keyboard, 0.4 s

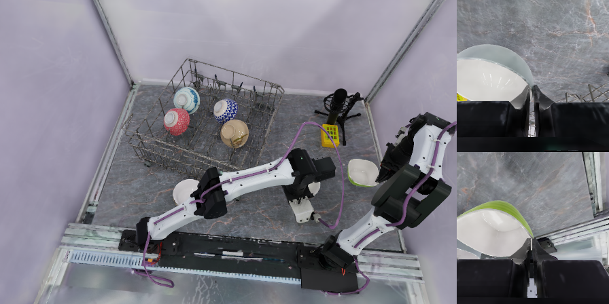R 519 786 367, -2 100 -2, 82 1 -57, 3. L 218 829 350, 12 99 3, -96 12 -25, 5. Camera 940, 1 86 51, 100 -1 0

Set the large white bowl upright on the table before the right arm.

R> x3 L> d1 f31 k1 j2 x5
